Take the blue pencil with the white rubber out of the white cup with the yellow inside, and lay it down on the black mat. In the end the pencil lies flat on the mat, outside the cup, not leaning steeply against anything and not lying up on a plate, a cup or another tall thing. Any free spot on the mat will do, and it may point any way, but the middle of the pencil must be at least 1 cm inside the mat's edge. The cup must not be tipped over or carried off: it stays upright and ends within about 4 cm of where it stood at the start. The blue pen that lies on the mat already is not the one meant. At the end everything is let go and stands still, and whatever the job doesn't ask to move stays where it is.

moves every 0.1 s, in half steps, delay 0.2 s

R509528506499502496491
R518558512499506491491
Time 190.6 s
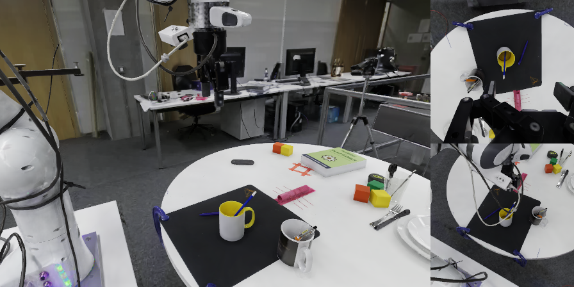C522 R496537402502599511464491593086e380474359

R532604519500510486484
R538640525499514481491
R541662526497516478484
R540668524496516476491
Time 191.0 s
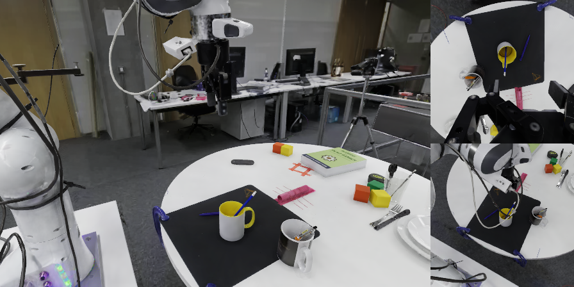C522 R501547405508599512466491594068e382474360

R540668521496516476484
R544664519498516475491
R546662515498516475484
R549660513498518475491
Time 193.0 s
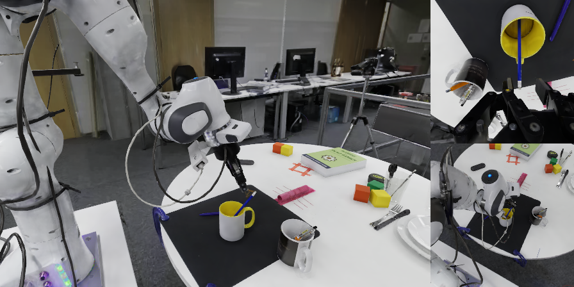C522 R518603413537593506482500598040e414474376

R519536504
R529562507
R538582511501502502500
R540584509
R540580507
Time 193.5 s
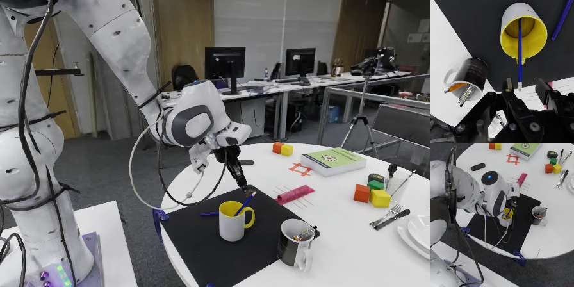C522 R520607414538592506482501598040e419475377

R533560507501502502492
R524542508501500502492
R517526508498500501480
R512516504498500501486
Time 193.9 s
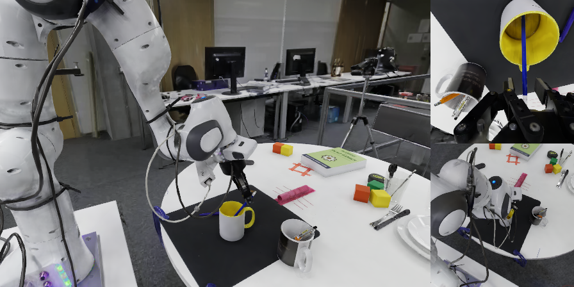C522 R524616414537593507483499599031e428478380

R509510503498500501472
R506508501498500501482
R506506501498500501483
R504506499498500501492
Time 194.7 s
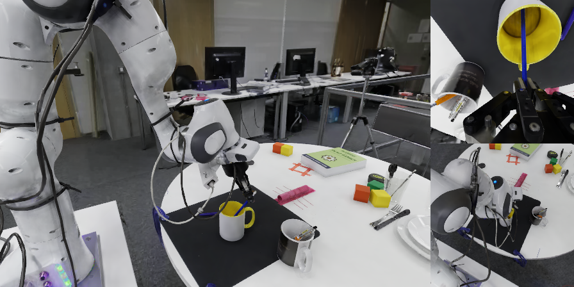C522 R526616416537592507484499599007e430479380

R539386501
R536376500
R526392499
R517410501
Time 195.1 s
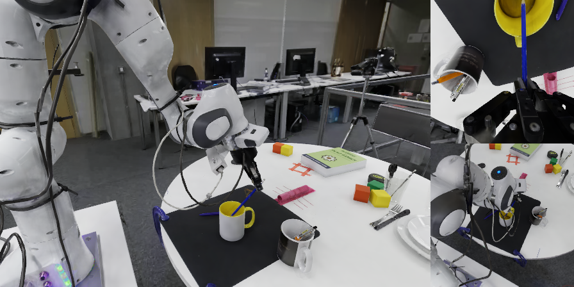C522 R534602417538592507485499599007e425477379

R504446499
R496476498499496506492
R492496496499496506492
R491504497499498506492
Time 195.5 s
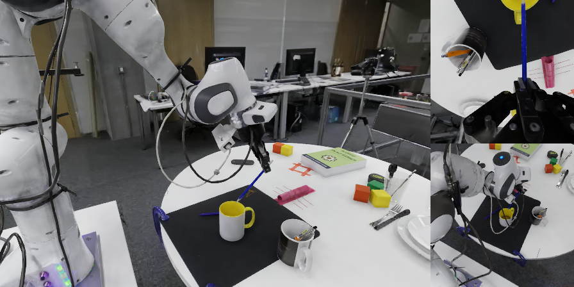C522 R537590418539592506485500599007e419475378

R491504497499498506492
R491504497
R492502498
R494500499
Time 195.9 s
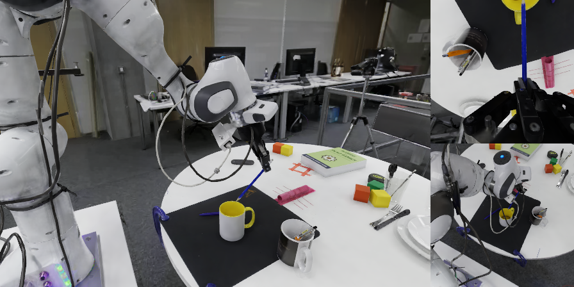C522 R536591417538592506484500599007e419475378

hold
hold
hold
hold
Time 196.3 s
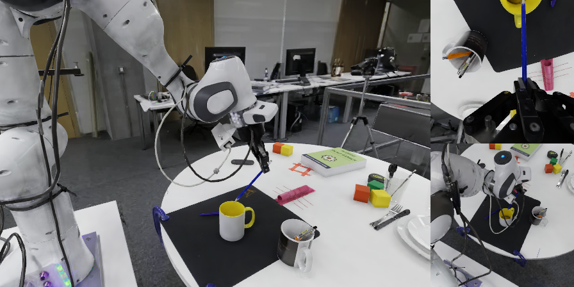C522 R536591417537593506483500599007e419475378

hold
hold
hold
hold
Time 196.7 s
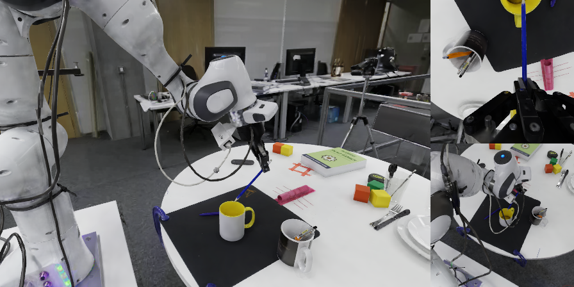C522 R536591417537593506483500599007e418475378

R479504523497498507492
R459506547496496515492
R430522583493494529492
R412534609492492542492
R406560618487490552492
R413584618486490558492
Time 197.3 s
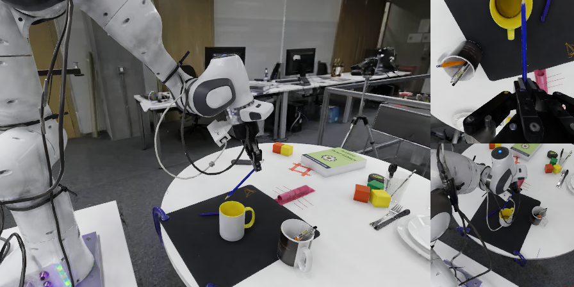C522 R526593426524597503480502598007e419475380

R429614607485490560492
R443638598484490563492
R458660585484492563492
R470674578485490560492
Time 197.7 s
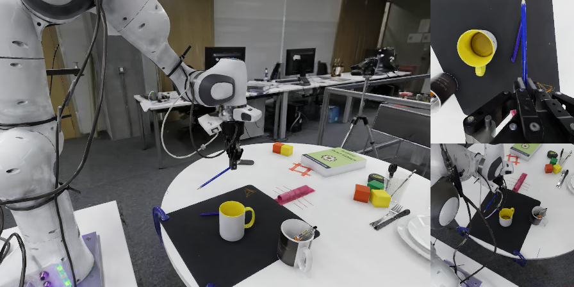C522 R509604441493600496472502596007e428480386

R484672563489492548492
R496666551493494536492
R504640536494498521492
R508614523495500511492
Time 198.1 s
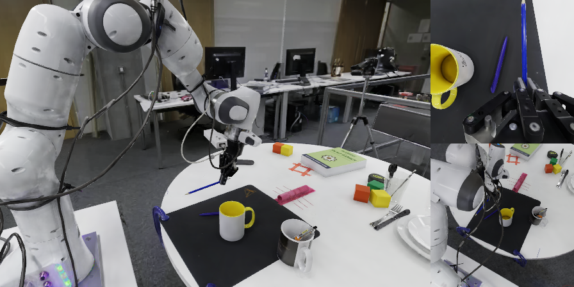C522 R502626450467594488466500594007e447493395

R512582514
R513562506
R516544502
R516536499497500495492
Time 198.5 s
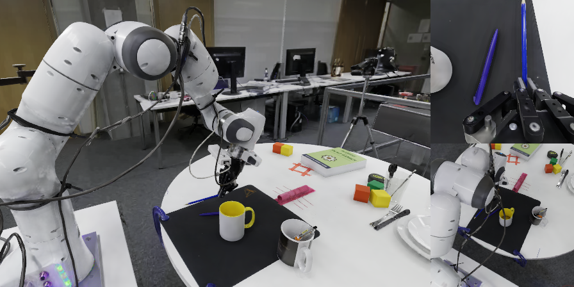C522 R501639453461591488466498594007e455503399

R515530497496500493492
R514528496496500493492
R514526496496500493492
R514526496496500493492
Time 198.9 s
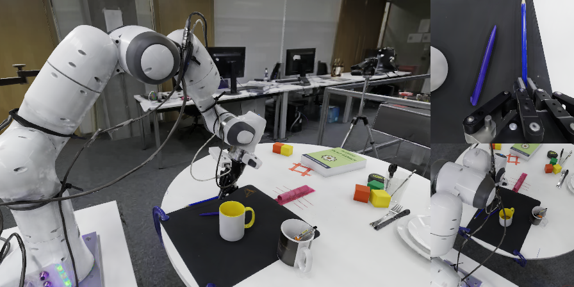C522 R501640454461591488466498594007e457505400

R514526496496500493492
R512524497497500495492
R508518497
R506510498
R503502498
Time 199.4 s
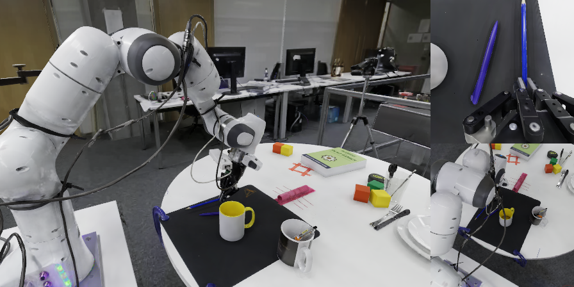C522 R503643453462592487466499594007e457506401

hold
R500496500
R499496498
R497496499
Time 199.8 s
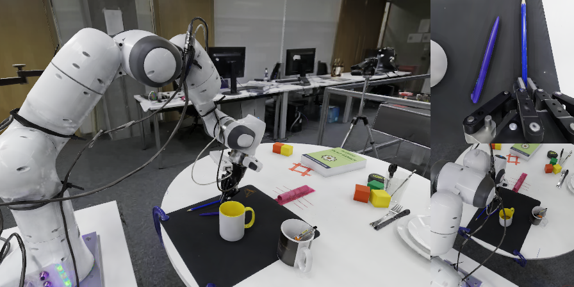C522 R503644453463592487466500594007e457507401

R497496499
R497496499
R497496499
R497496499
R497496499
R497496499500500500518
R497496499500500500518
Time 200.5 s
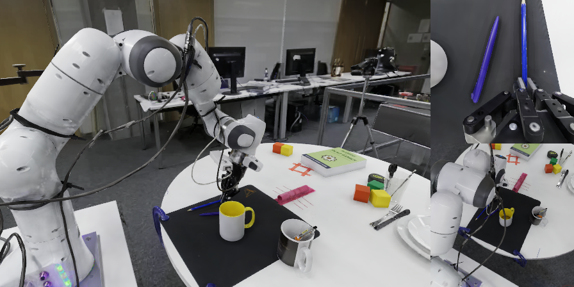C522 R503644453463592487466500594007e457507401

R499472498500500500534
R500448500500500500531
R506402501500500500540
R511366502499500503535
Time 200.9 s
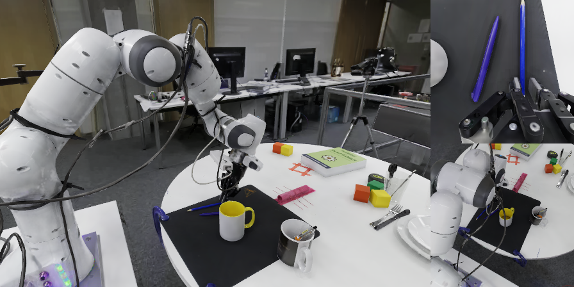C522 R504642453464592487466500594029e456505401

R515360504499502503540
R516370506502502503539
R506418506503502505530
R498462504503502505521
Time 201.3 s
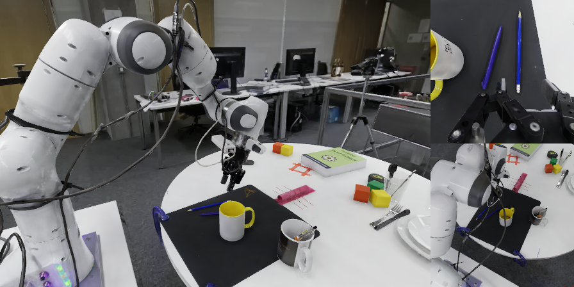C522 R507623454466593485466502594066e452500399

R492492503503502508512
R491506504503502508500
R491508504503502508500
R492508506504502507500
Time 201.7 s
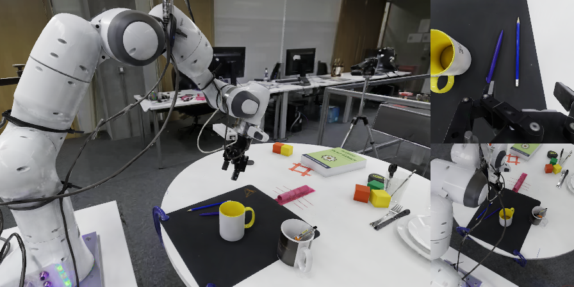C522 R508617454466593485466503594086e449497398

R495506503504502507500
R498504504
hold
R502500503
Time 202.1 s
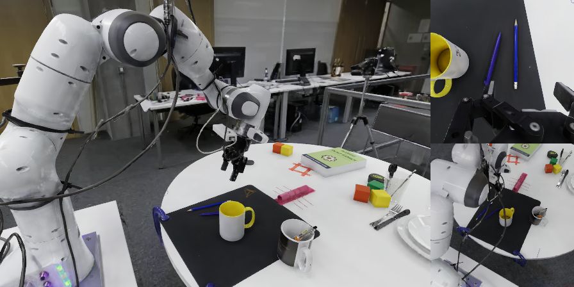C522 R507618454463592487467501595086e450497398

R502498503
hold
hold
hold
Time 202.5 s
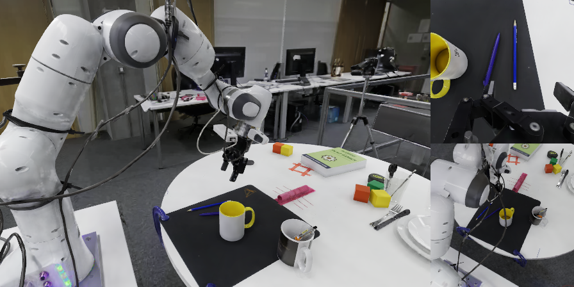C522 R507618454463592487467500594086e450497398

hold
hold
hold
hold
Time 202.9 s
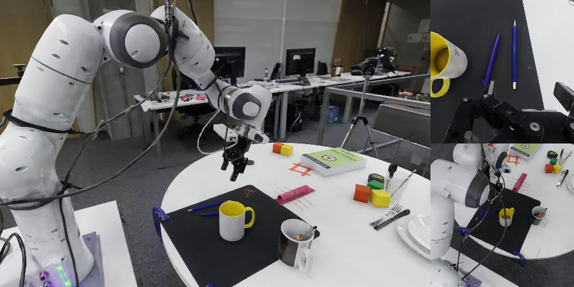C522 R507618454463592487467500594086e450497398

hold
hold
hold
hold
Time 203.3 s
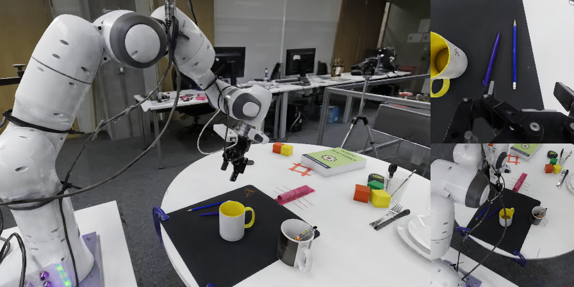C522 R507618454463592487467500594086e450497398

hold
hold
hold
hold
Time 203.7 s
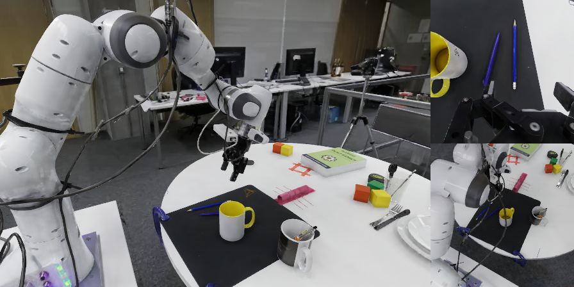C522 R507618454463592487467500594086e450497398

done
